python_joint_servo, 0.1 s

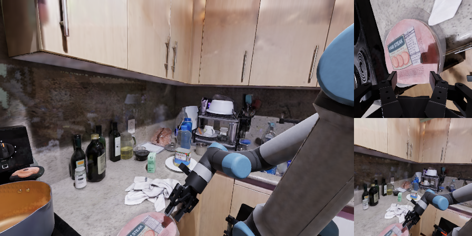R joints -215 -105 151 -121 -46 -22, 352 124 66, 25 66 -70, -22 -67 -71, 55. Camera 107 490 483, 57 -81 -16, -81 -58 6
arm.servo_j([-3.756, -1.841, 2.627, -2.110, -0.810, -0.382])
arm.gripper.move(0.055)

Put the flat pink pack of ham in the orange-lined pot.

arm.servo_j([-3.993, -1.876, 2.742, -1.936, -0.734, -0.633])
